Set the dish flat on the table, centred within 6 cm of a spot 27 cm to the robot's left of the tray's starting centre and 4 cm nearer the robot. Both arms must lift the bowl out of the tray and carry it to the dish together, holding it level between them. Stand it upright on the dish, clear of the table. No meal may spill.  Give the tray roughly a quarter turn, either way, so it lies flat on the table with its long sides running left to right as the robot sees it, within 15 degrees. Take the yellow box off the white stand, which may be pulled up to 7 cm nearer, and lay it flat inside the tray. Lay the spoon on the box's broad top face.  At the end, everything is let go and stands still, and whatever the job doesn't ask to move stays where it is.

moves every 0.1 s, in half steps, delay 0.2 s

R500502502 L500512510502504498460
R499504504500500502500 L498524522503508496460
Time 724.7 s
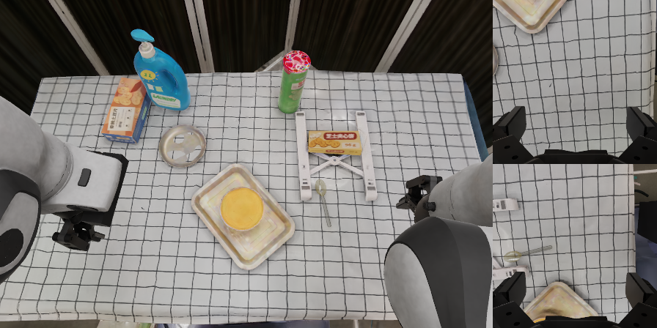C568 R564633272500600501489501401085e551549153 L439633283499600502487502401085e426550164

R499508508499498506500 L498542536505510495460
R500512512500498510500 L498550544505512495460
R499516516500498514500 L500552545507514495460
R499518516500496514500 L498550544507514495469
R497518518500496514500 L498548546507514493479
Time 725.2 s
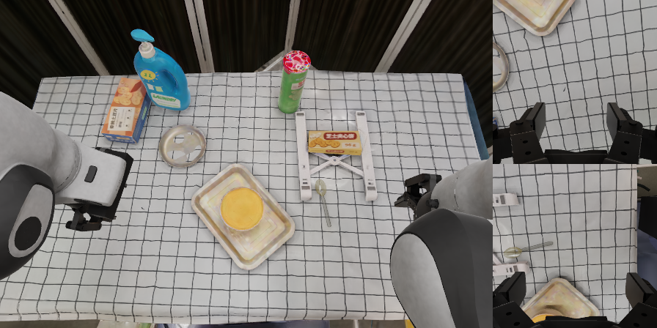C568 R564635273495600501489501401085e552548155 L439642290503600506478506403048e426547172

R499516518500496514500 L498550544507514493489
R497516518499496516500 L500550547507514495500
R499516518499496516500 L500550545507514495500
R499518518502496514500 L500548547507514495500
R499518518502498514500 L498550546507514495500
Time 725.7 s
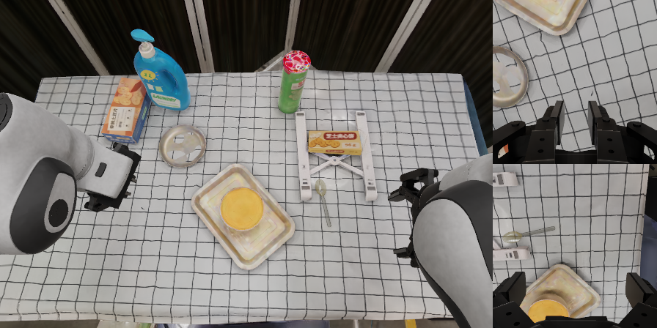C568 R564639277482598501493499400085e556546162 L438655302508599512466514407022e425543188

R497518518502498514500 L498550546509514495500
R499518518500496514500 L498550546509514495500
R499516518500496514500 L498548546509512495500
R499516518499496516500 L500548547507512495500
R499516518501496516500 L500550547509514495500
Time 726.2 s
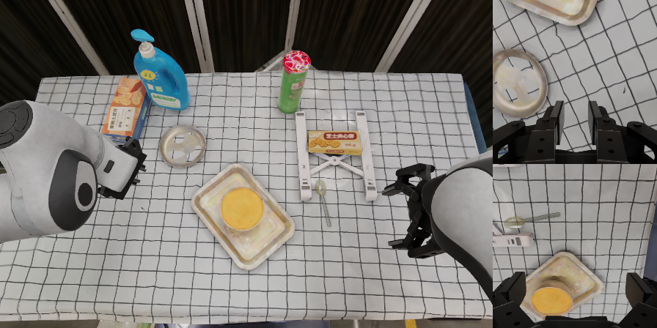C568 R564644281470595501496499400085e559544170 L437668313513598517454522414022e427542206

R499516518502496514500 L498550546509514497500
R498510512501498508500 L499528528506508499500
R498510510499500506500 L499524526505506497500
R498510510501498508500 L499524526507508497500
R500512512500498510500 L497536530505508497500
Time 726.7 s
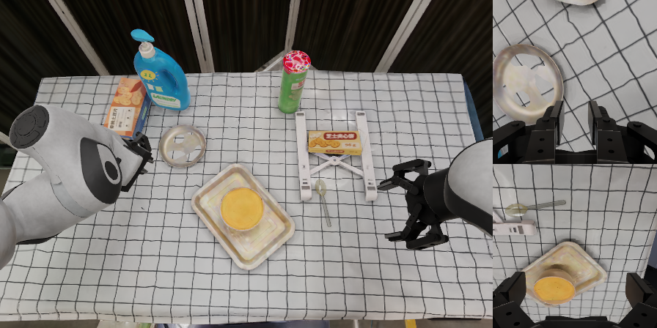C568 R563648285459591500498499400085e561542178 L437678323517596522446528421022e433545224

R501506508499498506500 L501522518
R499502506499498504500 L500508514504504499500
R499504506501500504500 L498510512504504499500
R501508506501500506500 L500518514502504498500
R499508506 L502518514
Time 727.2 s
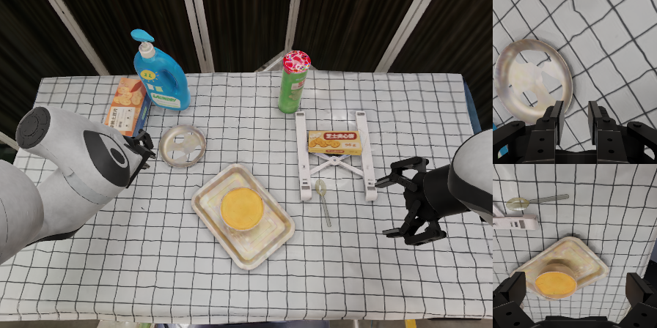C568 R563649286454589500499500400085e562542182 L436683328520595525442532425022e435548231

R499504506499498504500 L500512512502502500500
R499504504 L500510510502504498500
R501504504499500504500 L500512512
R499504504 L500512512502502498500
R499502504 L501508506
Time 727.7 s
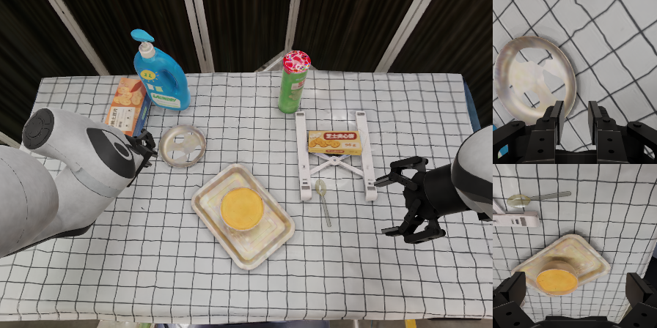C568 R563650287451587500500500400085e562542184 L436687331521594525440533427022e436550235

hold
hold
hold
L503516505
L509530508
L512548512
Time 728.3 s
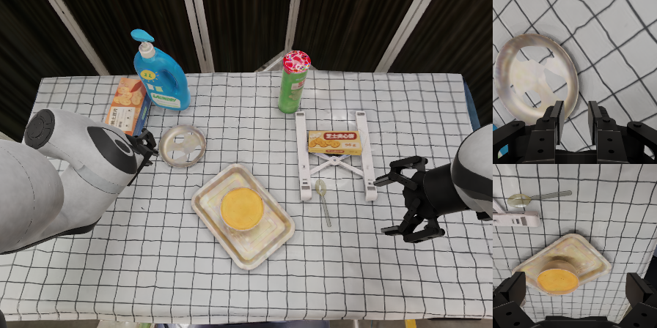C568 R563651288451587500500500400085e562542185 L436688332522594526440534428022e437551238

L514550515
L508540514
L506530511
L505522509
L505522509
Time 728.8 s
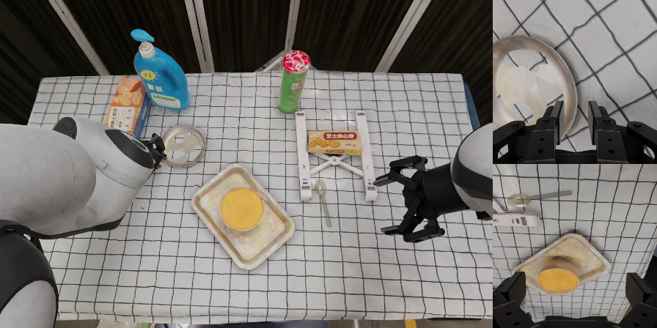C568 R563651288451587500500500400085e562542185 L439699334522594526440534428022e439557246

L505520507
L505516507
L503514505
L501514506
L501508504
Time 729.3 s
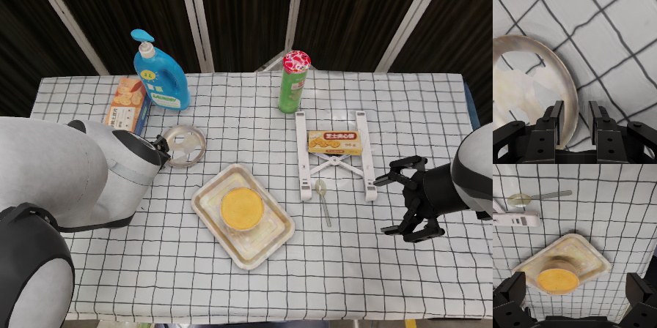C568 R563651288451587500500500400085e562542185 L440704336522594526440534428022e440560250

L502504502
L500504500
L500506500
L500506502
L500504502
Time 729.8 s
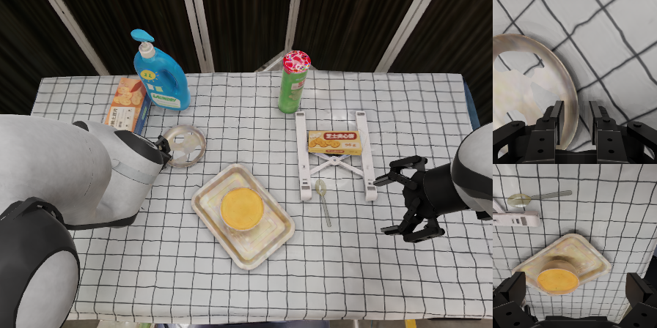C568 R563651288451587500500500400085e562542185 L440706336522594526440534428022e440561252

hold
hold
hold
hold
hold
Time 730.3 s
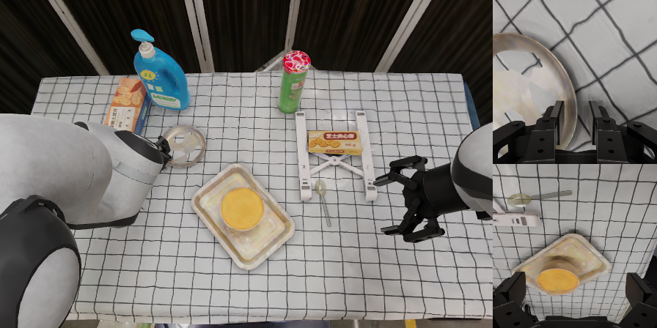C568 R563651288451587500500500400085e562542185 L440706336522594526440534428022e440561252

hold
L500500502500500500478
L500500502500500500478
L500500500500500500481
L500500500500500502491
L500500498500500502495
L500500498500500500495
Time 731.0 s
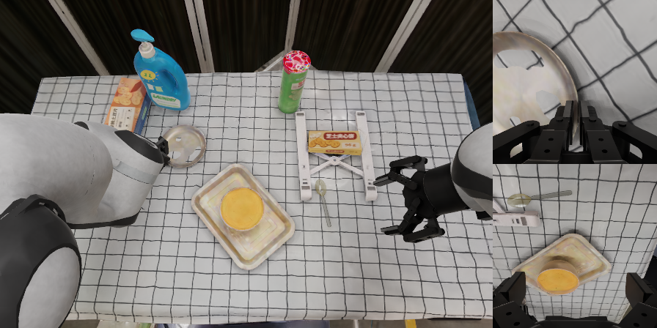C568 R563651288451587500500500400085e562542185 L440706337522594526440534428005e440561252

L500500498500500500495
L500480498
L500458498
L500430500
L502418500
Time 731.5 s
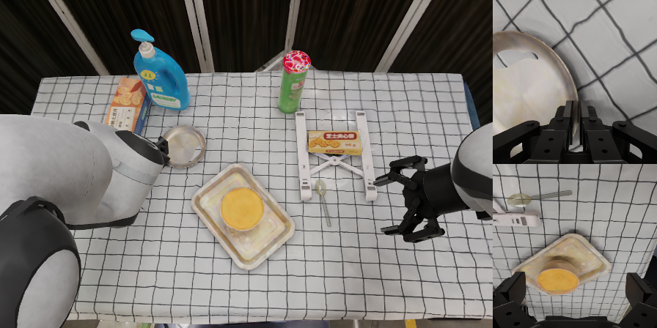C568 R563651288451587500500500400085e562542185 L440704336521594526440534428005e440560251

L500440498
L500464498
L500488500
L502494502
L502494502
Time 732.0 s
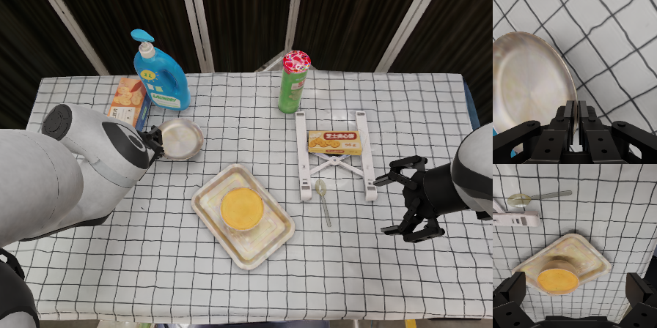C568 R563651288451587500500500400085e562542185 L440691336521594526440534428004e439553241

L500496502
L502496502
L502496502
L502496502
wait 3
L492498486500504500496
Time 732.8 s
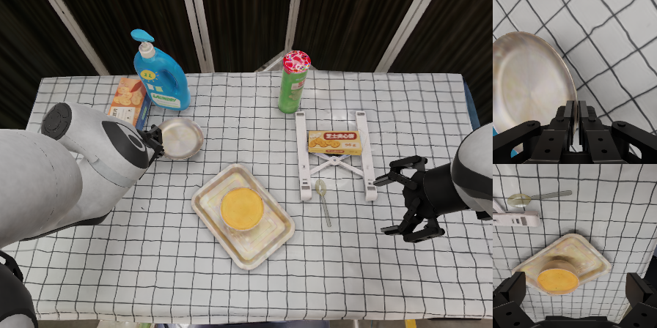C568 R563651288451587500500500400085e562542185 L440690337522594526440534428004e438553240

L484498473500508500496
L474496453498512500496
L471496444500514500496
L470496440500514500496
L470496440500514500496
L472496442500516500496
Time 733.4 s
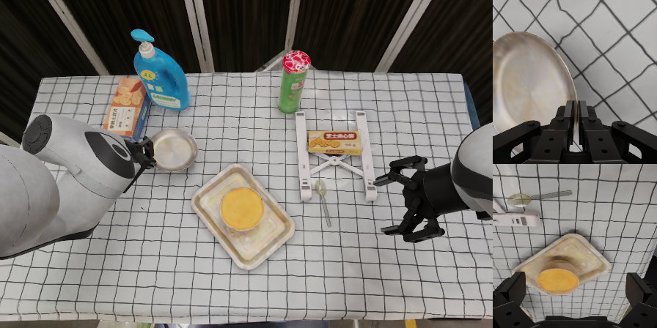C568 R563651288451587500500500400085e562542185 L435689327524594524433533434004e435550235

L469496444500516502496
L470496442500514502496
L470496442500514500496
L470496442500516498496
L468496442500516500496
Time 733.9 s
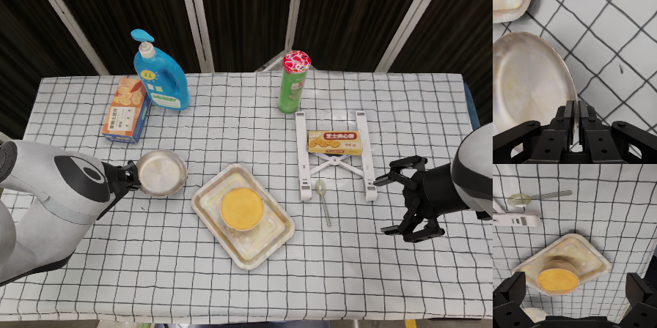C568 R563651288451587500500500400085e562542185 L427689312526594520425533443004e431546226

L469496444500514500496
L472496442500514500496
L470500442500516500496
L468504442500516500496
L471516446500516500496
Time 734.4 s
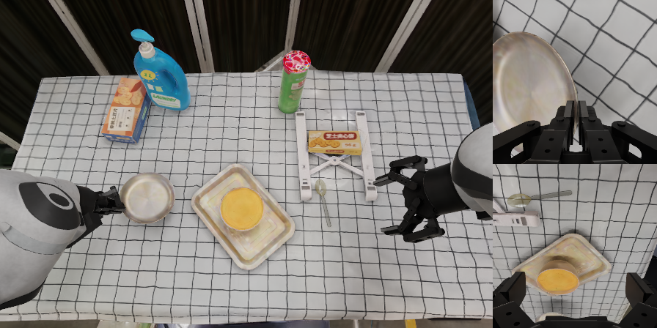C568 R563651288451587500500500400085e562542185 L420688296529594516418533454004e426543216

L472526450500514500496
L483542460498512500496
L489530480502510498496e419512498
L488542476500510498496e406518504
L487550469500512498496e401522511
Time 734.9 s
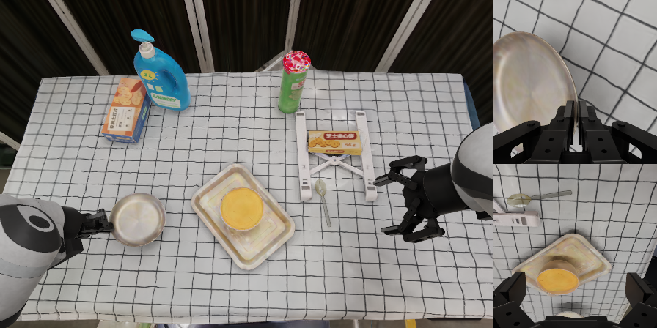C568 R563651288451587500500500400085e562542185 L414691287530594513413533463004e421543212

L491558472498510498496e401528523
L496562477498506498496e403532530
L497560481e411532531
L498552486e422532527
L498542489e439528522
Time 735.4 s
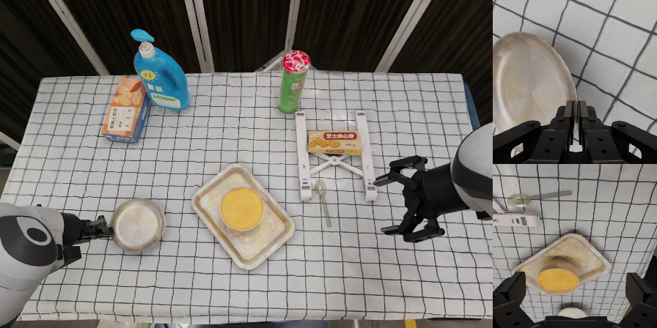C568 R563651288451587500500500400085e562542185 L412697284532594513412535467004e408546212

L496524499
L494512501
L496508501
L496506501e477510494
L496504501e471512491
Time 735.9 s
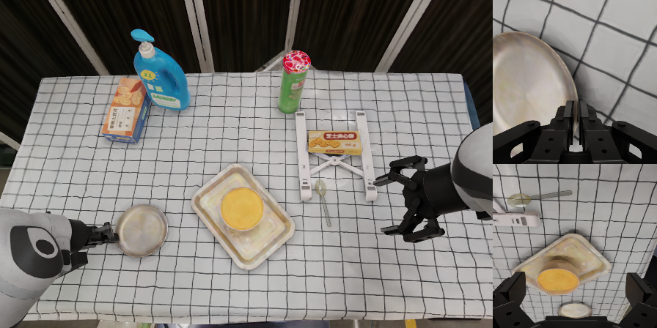C568 R563651288451587500500500400085e562542185 L413704282533594512412535467005e397551216

L496506501
L498504502
hold
hold
L496498501
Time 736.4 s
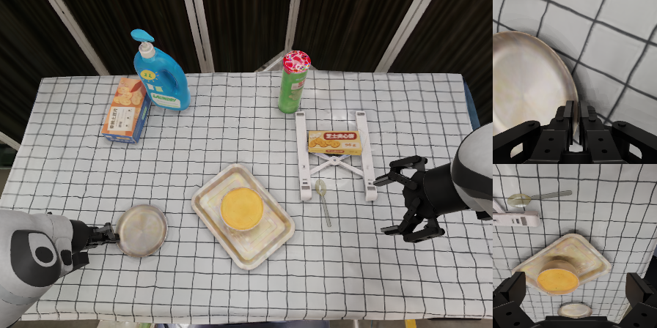C568 R563651288451587500500500400085e562542185 L413706282533594512412535467005e393553216

L496498501
L496498501
hold
L500500500500502500520
L500500500500502500520
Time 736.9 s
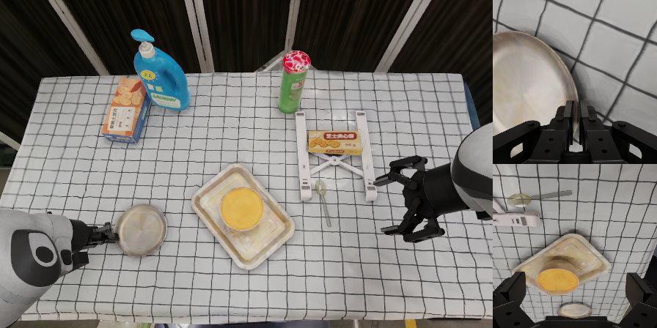C568 R563651288451587500500500400085e562542185 L412706283532594512412535467005e393552216

L500500500500500500519
L500500500500500500510
hold
hold
hold
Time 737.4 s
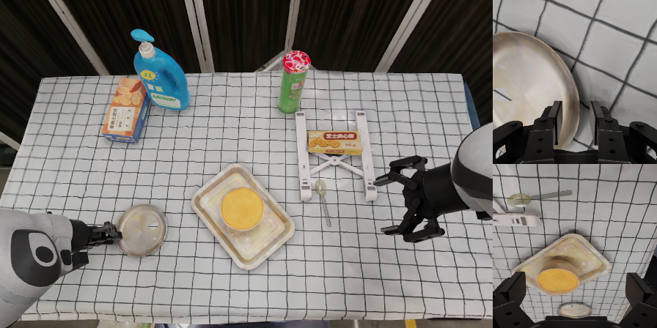C568 R563651288451587500500500400085e562542186 L412706283532594512412535468025e394552215

R491508503 L502472500500500500540
R481514505 L504446501500500500540
R466528510 L520440500492486499540
R459534513502500500500 L543452508485472493540
R455536512 L564464517485470491539e515492482
R457534513 L562474519485468491530e507496495
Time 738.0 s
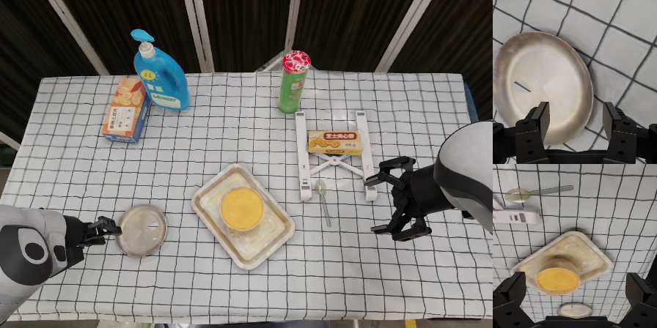C568 R558655289450587500500500400085e562542188 L415696283533594511415535460051e401548208

R457532513 L562482519486468489521
R457534513 L564486519484468489511
R457534513 L565488522483468491500
R457534513 L563488523483470493500
R459534513 L561490521483470493500
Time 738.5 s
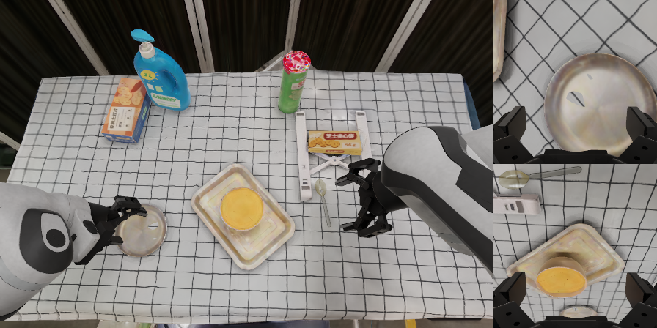C568 R547664292450587500500500400085e560542195 L432691288539592508435533432085e405546208

R457534513 L561488521481468493500
R457534513 L563488521481468493500
R457532513 L563488521483470493500
R459532513 L563488521483470493500
R457532515 L564490519481470493500
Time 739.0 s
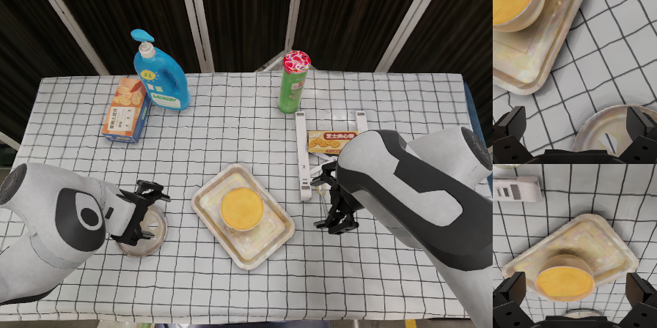C568 R535672295450587500500500400085e556543204 L449688293543590504461523411085e413545215

R459530513 L557490520481472495500e562496519
R468526511 L548492518485476495500e562496515
R476520508 L536494514489482496500
R487510506 L519496507494490497500
R489508506 L515496507494492497500
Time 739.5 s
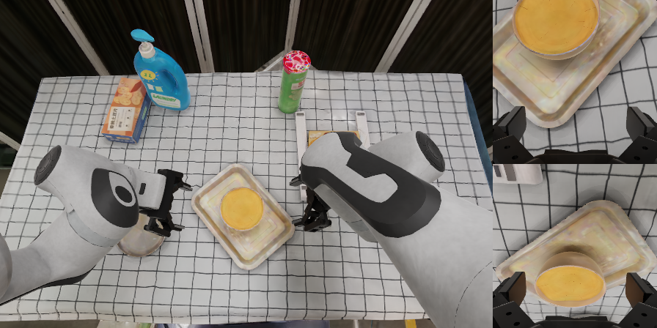C568 R525680298450587500500500400085e552545212 L464685297547588501486509401085e425544219

R489508504 L517494507494490497500
R485512505 L521496510494492499500
R487510504 L517496507494492499500
R491508505 L513498506496494499500e529500499
R493506503 L513496506496494497500
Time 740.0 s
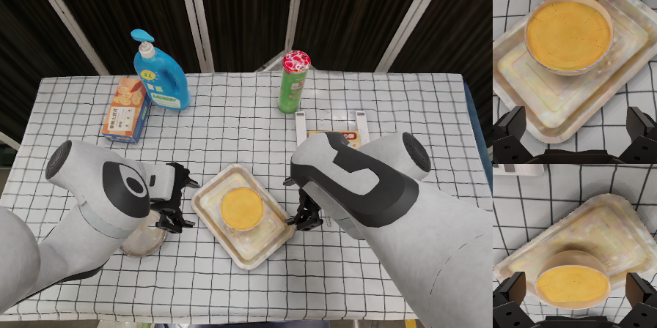C568 R522683299450587500500500400085e551546215 L468685298549587500494504400085e432544220

R491508503 L511496506496492497500
R489508504 L513496506496494499500
R493504503 L510498504
hold
hold
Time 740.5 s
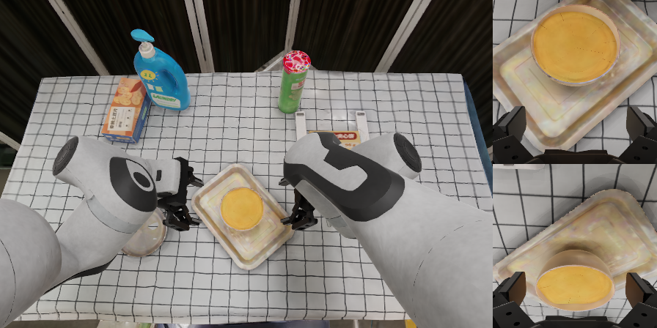C568 R520685299450587500500500400085e549547217 L472684299550587500499500400085e437544220

hold
hold
R496508499 L508508501
R490518500 L514518500
R482536501 L522536500
R477548502 L530544503
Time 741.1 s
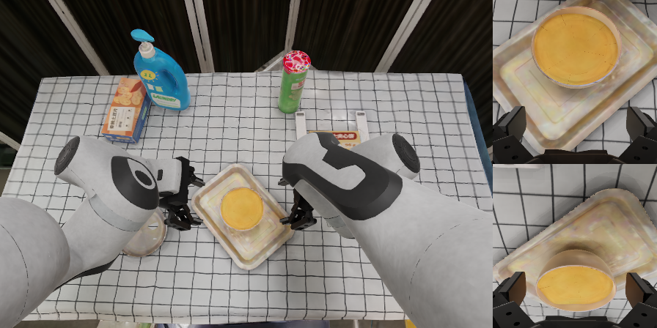C568 R519686299450587500500500400085e549548218 L473685299550586500500500400085e441545221

R475546504 L528544505
R479536504 L522536504
R483526503 L516526503
R491516503 L508514501
R492514501 L506514503
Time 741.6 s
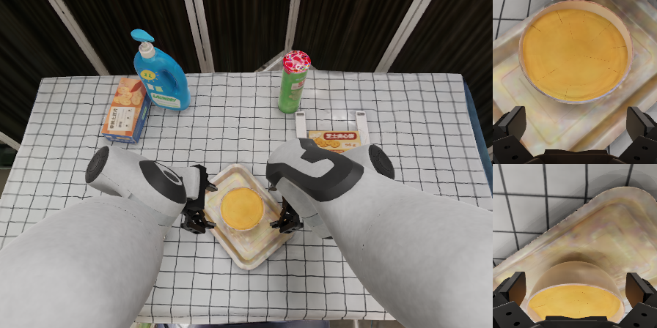C568 R514696299450587500500500400085e545552226 L479695299550587500500500400085e462552224

R491512503 L508514501
R490516500 L508518501
R491516503 L508516501
R493512503 L506512503
R493512503 L506512501
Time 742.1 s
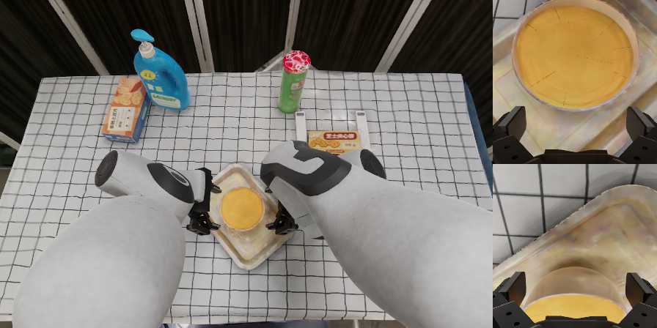C568 R512699299450587500500500400085e544554229 L481699299550587500500500400085e467555226

R492514501 L506514501
R494508501 L504510501
R498502502 L500504502
hold
hold
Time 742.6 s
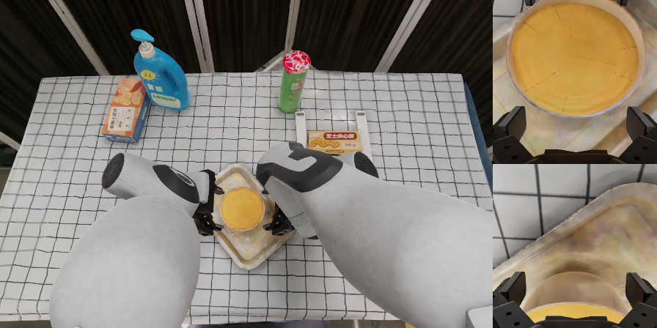C568 R510702299450587500500500400085e543555231 L483701299550587500500500400085e470557227

hold
hold
R500500500500500502470 L500500500500500500470
R500500500500500502470 L500500500500500500470
R500500500500498500474 L500500500500500500473
R500500500500498500484 L500500500500500500483
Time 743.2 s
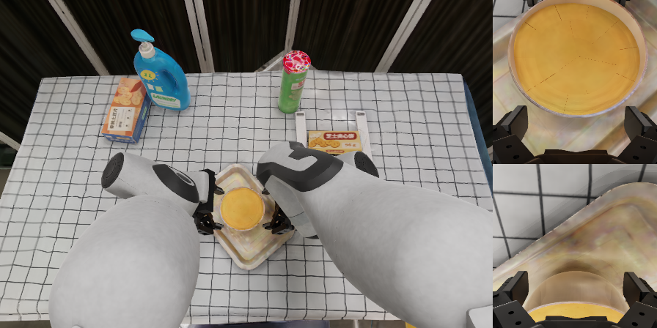C568 R510702300450586500500500400076e543555231 L482701300550587500500500400077e470557227

R500500500500500500494 L500500500500500500492
L504498499
L504500499
hold
hold
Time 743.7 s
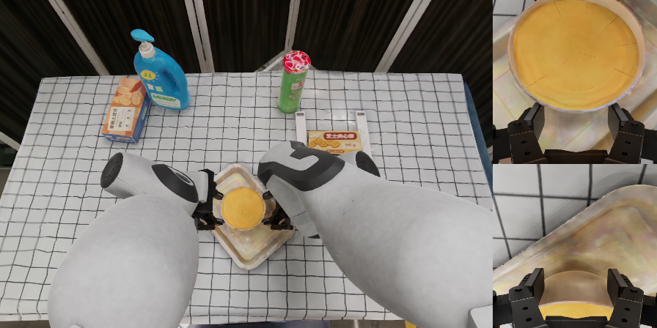C568 R511702300450586500500500400055e543555231 L482701300550587500500500400055e469557227

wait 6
R498492500 L502492498
R498484500 L502484498
R498466500 L502466498
R498456500 L502456498
R498454500 L502454498
R496458497 L502458498
R498478498 L502478498
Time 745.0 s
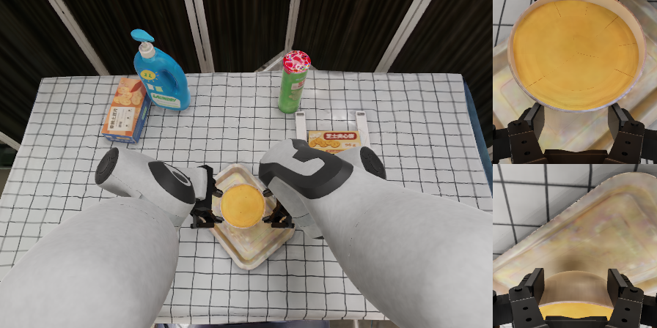C568 R511695300450586501500501400055e544552227 L482695300550587500500500400055e464553224

R498492498 L504492499
L502502498
hold
hold
hold
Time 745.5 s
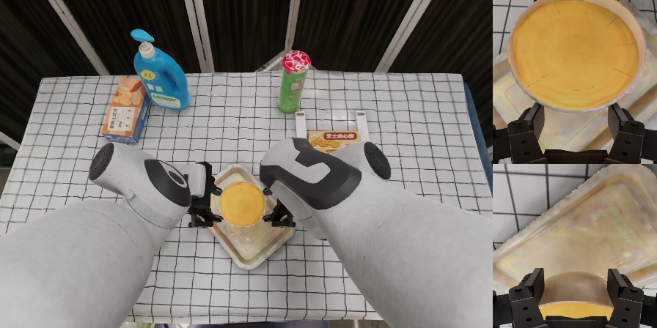C568 R511691299450586500500500400055e545550223 L482691299550587500500500400055e457549222

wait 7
R482500499 L486500498
R464500496 L470500495
R443500492 L449498491
R435500489 L439496489
R431500488 L437494489
R433502488 L437496489
R435502491 L439496491
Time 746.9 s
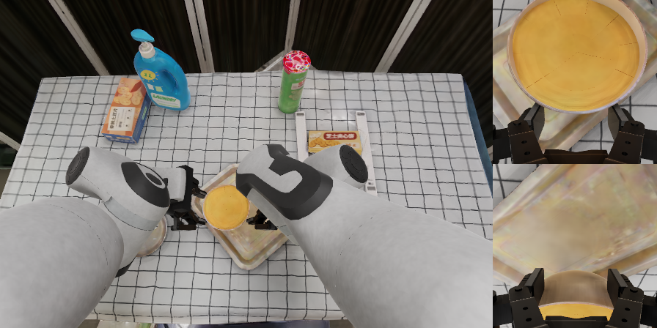C568 R499691297450586500500500400055e542550222 L471691297549587500500500400055e452548222

R433502490 L439496489
R433502488 L439496489e447492501
R433502488 L437498489
R433500490 L437498491
R433500490 L439498491
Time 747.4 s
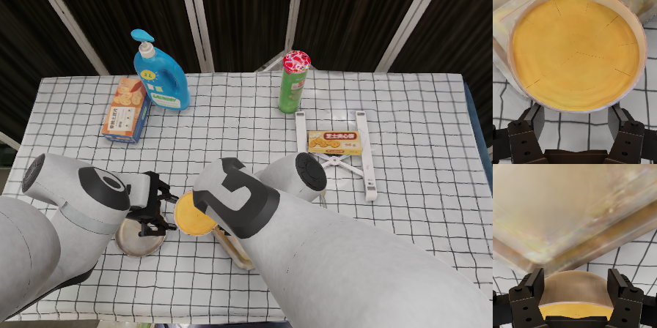C568 R482691294450586500500500400055e537552223 L453691294549587500500500400055e442546223

R435502489 L439498489
R433502488 L437496489e468498498
R433502488 L437496489e474498499
R433500490 L439496489
R435504489 L439500489
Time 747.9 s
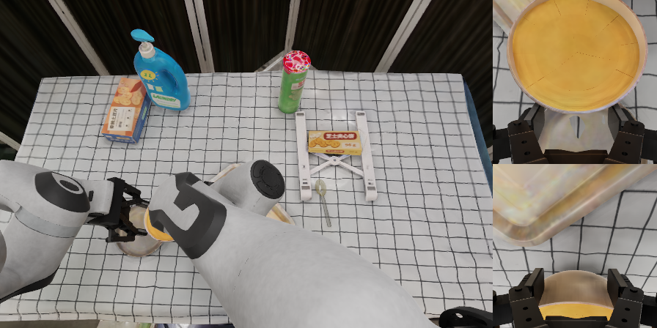C568 R464691291450586500500500400055e531554224 L436691291549587500500500400055e436545223

R435506491 L439504489
R441514492 L444512492
R450518495 L456516494
R464518496 L468516496
R478520500 L482518499
